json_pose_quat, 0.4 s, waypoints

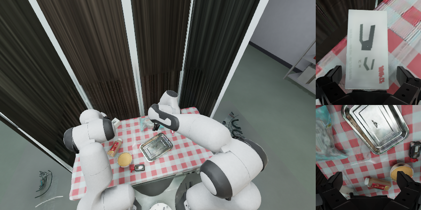R 450 8 295, 4 34 -94, -100 10 0, 85. L 628 421 48, 33 -27 -90, -62 -78 0, 85. Camera -117 9 1115, 68 -4 -73, -7 -100 -1
{"right": {"position": [0.450, 0.008, 0.295], "rotation": [0.129, -0.663, 0.729, 0.115], "gripper": 0.085}, "left": {"position": [0.628, 0.421, 0.048], "rotation": [0.074, 0.922, -0.320, 0.206], "gripper": 0.085}}

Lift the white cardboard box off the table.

{"right": {"position": [0.449, 0.007, 0.294], "rotation": [0.126, -0.664, 0.728, 0.112]}, "left": {"position": [0.637, 0.420, 0.034], "rotation": [0.073, 0.922, -0.320, 0.206]}}
